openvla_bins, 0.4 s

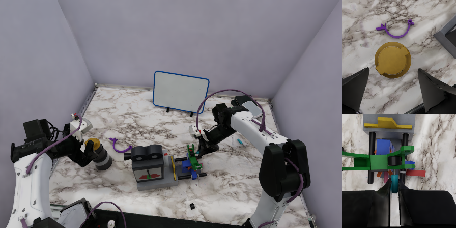R 125 164 766, -71 59 38, -24 -72 65, 10. L -325 134 700, 43 -8 90, 81 47 -35, 87. Camera 810, 3 -63 -78

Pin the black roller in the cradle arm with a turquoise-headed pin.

125 129 128 128 130 128 0 128 128 128 128 128 128 254
